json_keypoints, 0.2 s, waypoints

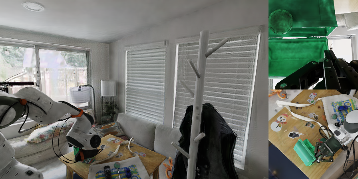R 352 249 106, 3 92 -39, -100 5 3, 5. Camera -36 -735 621, 70 71 -13, 71 -70 2
{"arm": {"points": [348.2, 138.3, 152.4, 364.5, 248.2, 105.4, 340.1, 249.5, 106.1]}}

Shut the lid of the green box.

{"arm": {"points": [354.7, 135.3, 132.1, 364.4, 251.8, 103.1, 344.0, 251.7, 103.1]}}
